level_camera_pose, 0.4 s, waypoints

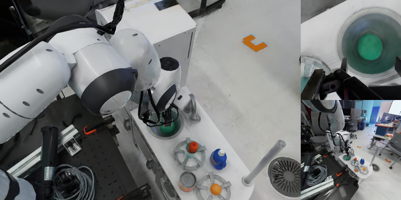R 63 1043 580, 1 100 -1, -9 1 100, 75. Camera 1133, 0 84 54, 100 0 0
R516761395501600499491501600075

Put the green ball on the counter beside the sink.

R520773399505600500493500600074
